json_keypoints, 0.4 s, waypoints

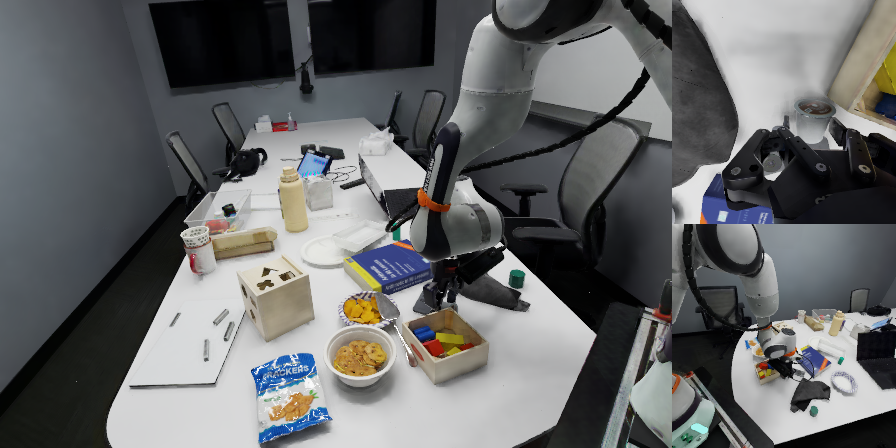R 439 -126 24, 0 1 -100, 12 99 1, 58. Camera 91 546 618, 66 -62 -42, -71 -70 -9
{"arm": {"points": [439.3, -126.4, 144.2, 434.8, -164.4, 23.9, 443.9, -86.8, 24.4]}}

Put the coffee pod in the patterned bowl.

{"arm": {"points": [440.1, -124.7, 144.1, 435.5, -162.0, 23.8, 444.8, -85.5, 24.5]}}
